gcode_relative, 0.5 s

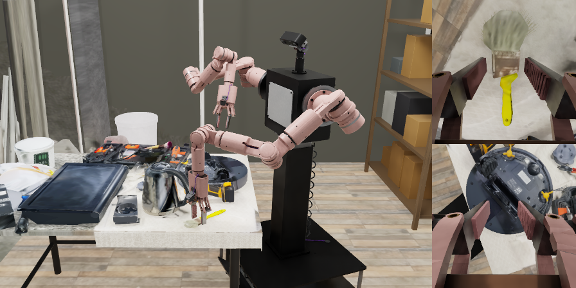R 266 -136 247, 27 31 -91, 76 -64 1, 40. L 516 267 17, 0 1 -100, 35 -94 0, 52. Camera 938 1615 838, -32 -88 -34, -94 34 0

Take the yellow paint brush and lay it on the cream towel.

T1 G91 G1 X0.0 Y0.0 Z0.0 A0.0 B0.0 C0.0 S41.0
T2 G91 G1 X-4.5 Y10.0 Z74.3 A0.0 B0.1 C0.1 S52.9
